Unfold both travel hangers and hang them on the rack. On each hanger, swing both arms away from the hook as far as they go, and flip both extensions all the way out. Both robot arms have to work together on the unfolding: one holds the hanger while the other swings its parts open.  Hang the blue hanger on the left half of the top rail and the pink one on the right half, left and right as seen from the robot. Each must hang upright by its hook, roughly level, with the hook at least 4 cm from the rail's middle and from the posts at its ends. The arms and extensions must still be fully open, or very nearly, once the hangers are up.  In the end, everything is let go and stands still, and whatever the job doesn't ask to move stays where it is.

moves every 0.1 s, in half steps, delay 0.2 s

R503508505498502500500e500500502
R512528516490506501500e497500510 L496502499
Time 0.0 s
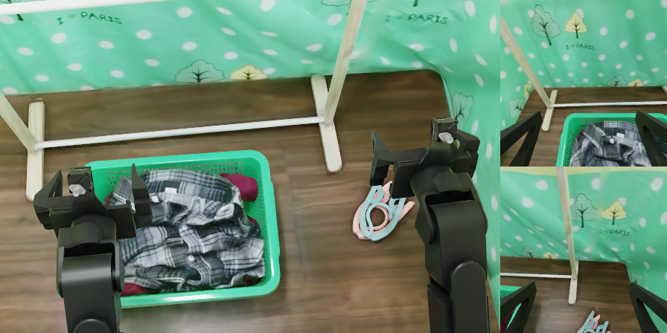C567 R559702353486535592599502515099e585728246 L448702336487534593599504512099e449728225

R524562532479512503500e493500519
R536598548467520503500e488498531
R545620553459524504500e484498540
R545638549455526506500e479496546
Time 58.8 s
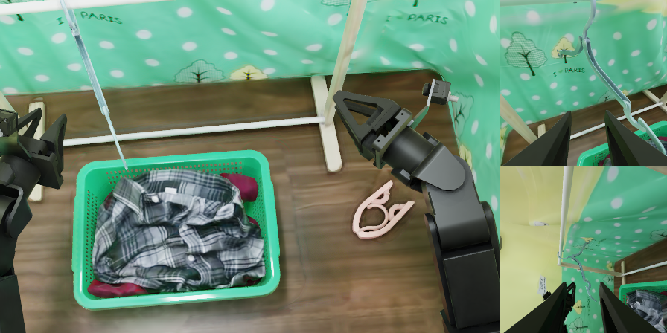C567 R531687356427505568520597515035e595723264 L431698356524525594597500476035e418713238

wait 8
R501504504e498500500
R506518511497504495500e496502501
R515540524489508490500e492502501
R521558533486512486500e486504502
R528580544482514481500e479504503
R528594546477516480500e471506506
R536608548471520478500e469506508
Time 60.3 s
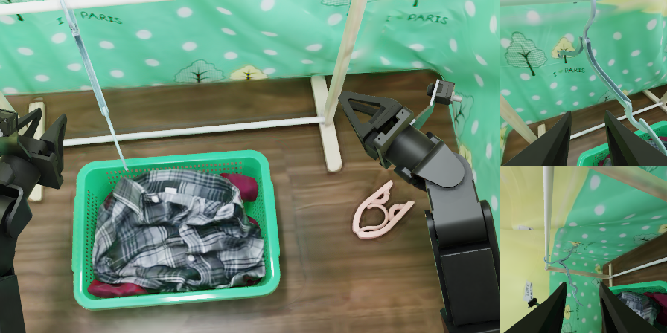C567 R536696361433517573533594508035e593723264 L431698356524525594597500476035e418713238

R540618542469520475500e467506507
R546626535465520475500e465506507
R547634523462520472500e463506507
R547636511460520472500e462504509
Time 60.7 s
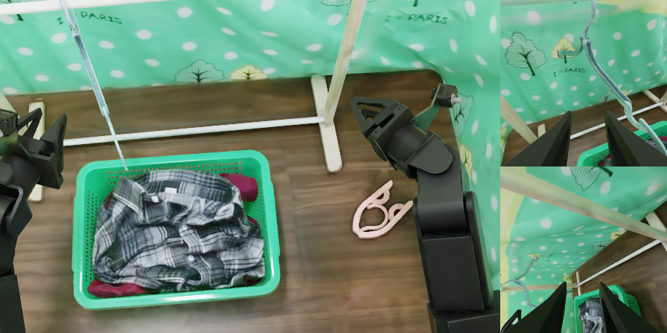C567 R546718369451544575551584484035e588724265 L431698356524525594597500476035e418713238

R545636498457518474500e462504509
R542634486455518473500e460504508
R540626475456518471500e460502508
R533616466457514474500e460502508
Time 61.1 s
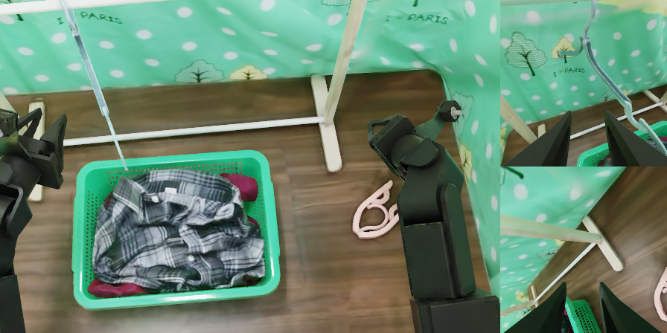C567 R558744369476573564564562455035e582725266 L431698356524525594597500476035e418713238

R526606459459512476500e461502506
R525596455461512476500e463502507
R515584452463510478500e465500507
R509572453466508481500e467500507
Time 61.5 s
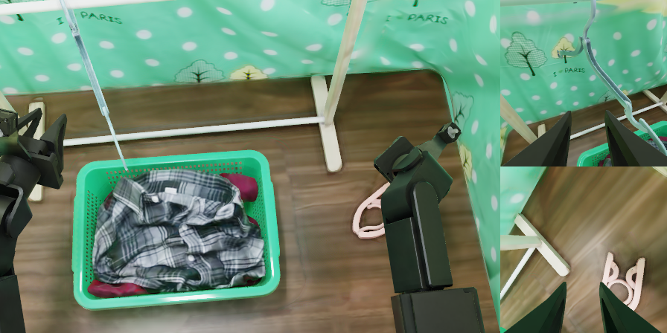C567 R568763361500590544569532435035e576725267 L431698356524525594597500476035e418713238

R504558456470506484500e469500506
R502548460474506486500e473498506
R496536469479504489500e477498507
R493526477485502492500e481498505
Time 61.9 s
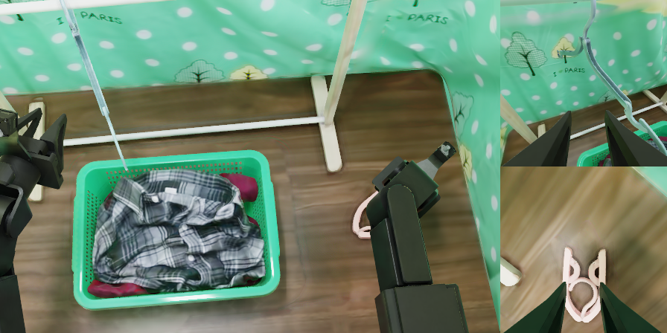C567 R572774352516596525568508427035e572726267 L431698356524525594597500476035e418713238

R490518486490502497500e485498504
R489510492e490498503
R490506499
R490504501
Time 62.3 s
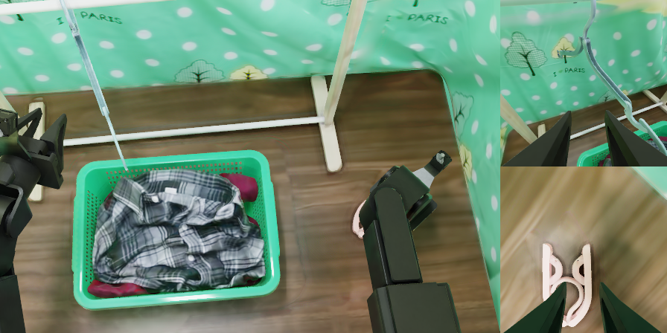C567 R573777349521596518567500426035e570725268 L431698356524525594597500476035e418713238

R490504501
R490504499
R490504499
R492502499
R496502499
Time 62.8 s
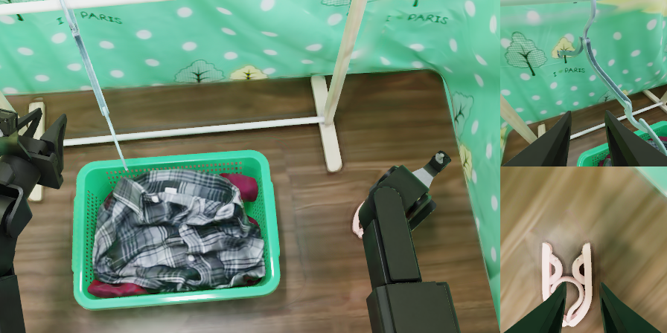C567 R572777349520596518567500426035e569725268 L431698356524525594597500476035e418713238

hold
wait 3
R502510502
R503516505
R502522502
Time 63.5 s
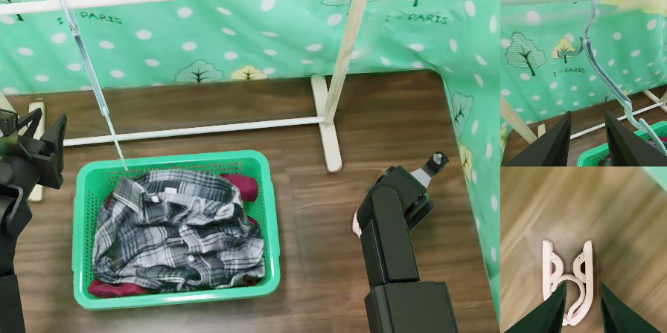C567 R572778349521596518567499426035e569725268 L431698356524525594597500476035e418713238

R502520502
R502518500e517496509
R502516500e519496509
R514512504
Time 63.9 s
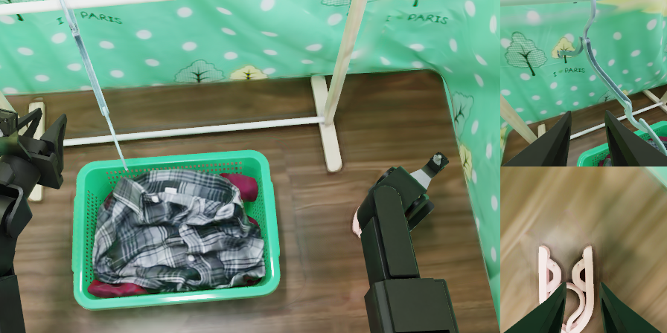C567 R571782349518597517566501425035e569725269 L431698356524525594597500476035e418713238

R516510504
R510506503
R508500503
R508500501
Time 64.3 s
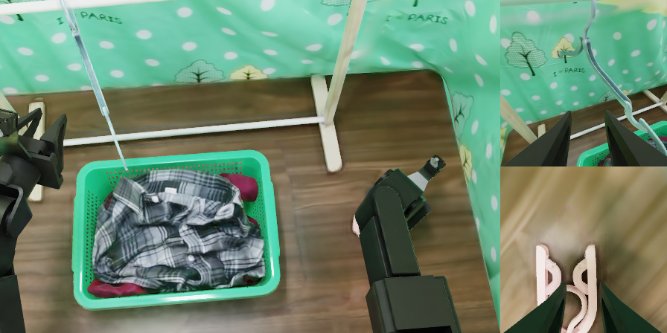C567 R572784350520597517567499425035e570725270 L431698356524525594597500476035e418713238

R508500501
R508500501
R508498501
R506500501
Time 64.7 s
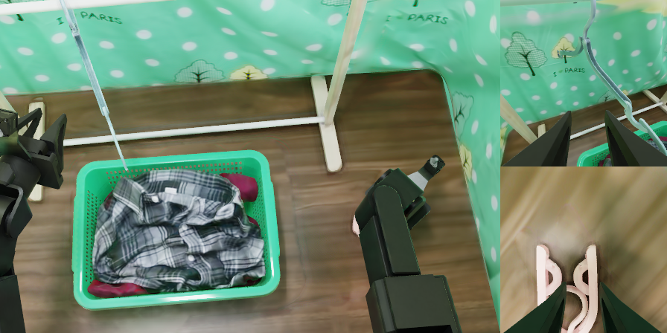C567 R572784350520597517567500425035e570724271 L431698356524525594597500476035e418713238

hold
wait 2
R502506500
R504510503
R504514503
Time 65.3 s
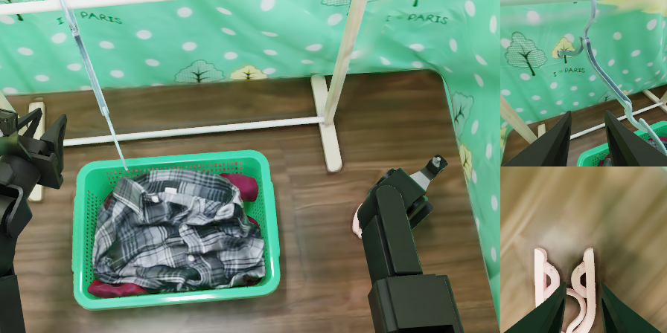C567 R573784350520596518567500425035e571724271 L431698356524525594597500476035e418713238

R503512505498498502500
R504512503
R504514499
R502512498
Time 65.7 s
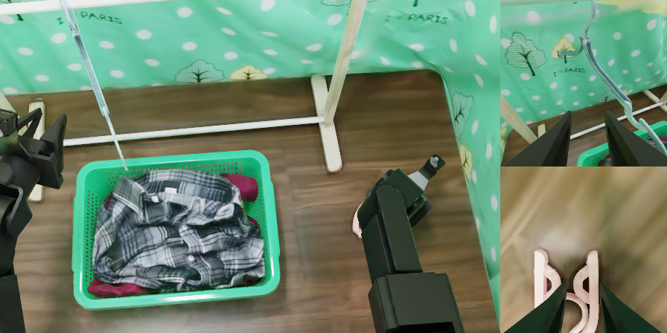C567 R573786351519597518568500427035e571724272 L431698356524525594597500476035e418713238

R500512498e511496508
R498512502e511496510
R506508503
R500506498498500498465
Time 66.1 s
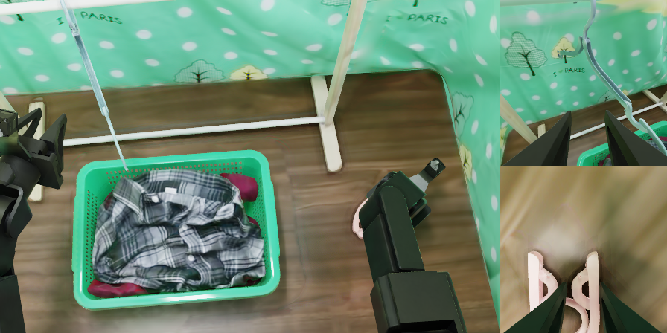C567 R573788351519597518567500426035e572724272 L431698356524525594597500476035e418713238

R500500500500500500465
R500500500500500500474
R500498500500500500474
R500498498500500500474
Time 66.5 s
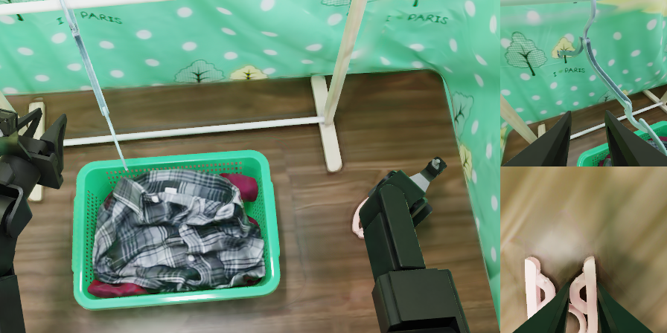C567 R574788351520597517567500425027e573724272 L431698356524525594597500476035e418713238

R497466495502498498490 L512494490502504498500
R495434491504496499490 L525488481503506496500
R478416499519484495490 L530484474503508496500
R466416499529476494490 L530478474507508497500
R445414490535470495490 L533476470507506495500
R437408487539466494490 L537478467505508495500
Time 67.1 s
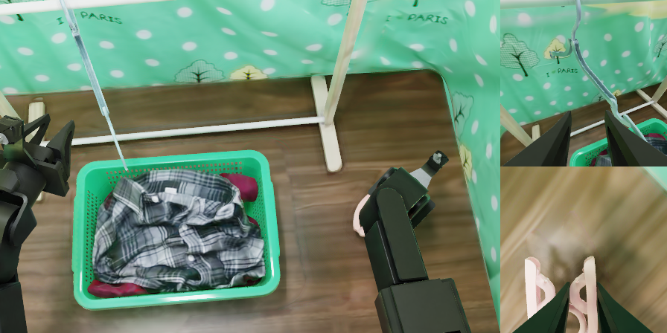C567 R570776350519595526573504431027e575726266 L435696352528523593596499471035e419714235

R425400487543460494490e523512437 L543474466507510495500
R421396487545458494490e528508443 L545474466507510493500
R421396485547454495490 L546474464507510493500
R424398481545458494490 L545474466507510493500
